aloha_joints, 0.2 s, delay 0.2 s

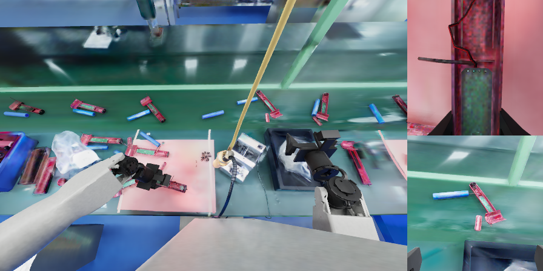R joints 35 -8 -11 145 -6 -37 3, 399 -292 292, 95 -4 -30, 0 -99 11, 89. L joints -21 66 -16 -126 -16 19 67, 271 259 81, -10 -32 -94, -97 25 2, 33. Torso joints -227. Base. Head 0 62. Camera 160 59 748, 46 1 -89, 1 -100 0
[-0.374, 1.155, -0.275, -2.205, -0.274, 0.331, 1.177, 0.37, 0.619, -0.139, -0.198, 2.528, -0.102, -0.653, 0.044, 0.99, -0.227, 0.000, 0.000, 0.000, 0.000, 1.083]

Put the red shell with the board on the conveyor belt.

[-0.164, 1.061, -0.364, -2.098, -0.307, 0.309, 1.294, 0.30, 0.619, -0.139, -0.198, 2.528, -0.102, -0.653, 0.044, 0.99, -0.227, 0.000, 0.000, 0.000, 0.000, 1.085]
